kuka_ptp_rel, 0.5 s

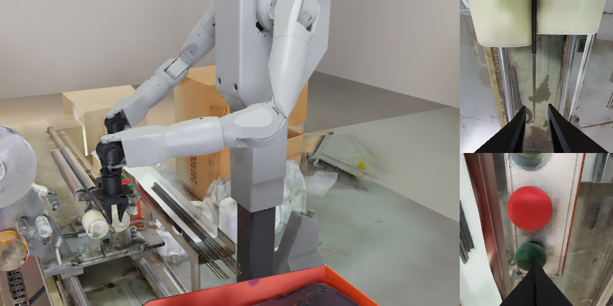R joints -19 -44 47 87 35 -30 70, 485 -269 214, 0 0 -100, 100 0 0, 0. L joints 34 28 -40 -67 -47 20 82, 648 242 288, 0 1 -100, -100 0 0, 26. Torso joints -54. Base. Camera 987 1528 965, -46 -82 -34, -87 49 0

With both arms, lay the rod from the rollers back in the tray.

R: PTP_REL {A1 -2.35, A2 -0.66, A3 0.92, A4 4.30, A5 1.09, A6 -3.59, A7 5.53}
R: GRIP(13.0)
L: GRIP(28.1)
